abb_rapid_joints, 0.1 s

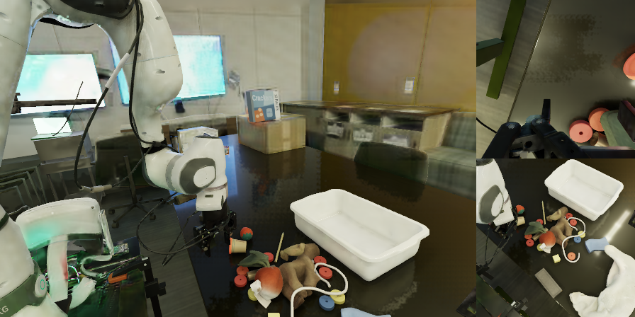R joints 13 26 5 -144 -14 168 101, 413 154 84, -3 -1 -100, 94 33 -3, 72. Camera 261 -432 555, 36 88 -30, 92 -40 -7
MoveAbsJ [13.0,26.0,5.0,-143.9,-14.3,168.1,101.5], vmax, fine, tool0;
g_MoveTo 72.3;

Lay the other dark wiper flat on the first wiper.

MoveAbsJ [9.3,22.6,3.8,-149.0,-13.2,171.3,101.3], vmax, fine, tool0;
